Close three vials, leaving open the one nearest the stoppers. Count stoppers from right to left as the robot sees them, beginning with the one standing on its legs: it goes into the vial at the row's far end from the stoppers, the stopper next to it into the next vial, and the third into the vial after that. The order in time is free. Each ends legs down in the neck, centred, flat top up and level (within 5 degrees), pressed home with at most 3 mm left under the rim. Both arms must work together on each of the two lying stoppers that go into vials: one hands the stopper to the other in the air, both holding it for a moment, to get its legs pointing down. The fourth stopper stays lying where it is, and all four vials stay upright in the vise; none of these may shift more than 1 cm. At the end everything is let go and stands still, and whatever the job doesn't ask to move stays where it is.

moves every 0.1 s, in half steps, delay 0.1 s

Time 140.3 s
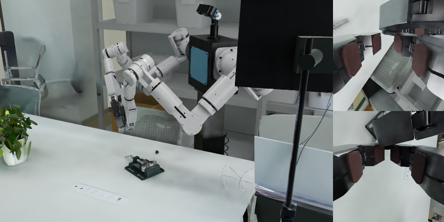C520 R443678679524570433480436426018e458648802 L450675683489573567476433570036e527645604

L498496499
L499498497500500500494
L500500500500500500494
hold
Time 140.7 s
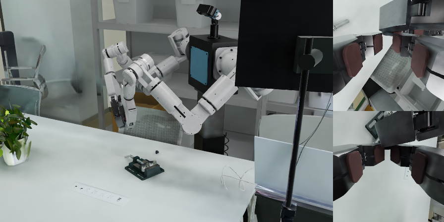C520 R443678679524570433480436426018e458648802 L450675683489573567476433570030e527644604

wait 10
L500500500500500500494
L500500500500500500494
hold
hold
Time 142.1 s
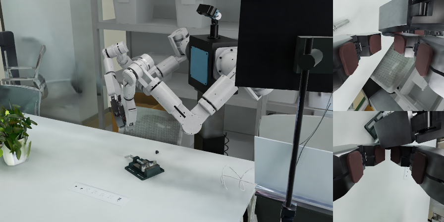C520 R443677678525570433479436426018e458648802 L450675683489573567476433570024e527644604

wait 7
L500500500500500500496
hold
hold
hold
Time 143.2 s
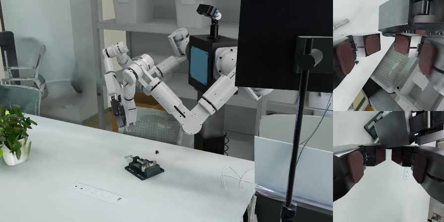C520 R443677678525570433479436426018e458648802 L450675683489574567476433570020e527644604

hold
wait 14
L500500500500500500506
L500500500500500500506
hold
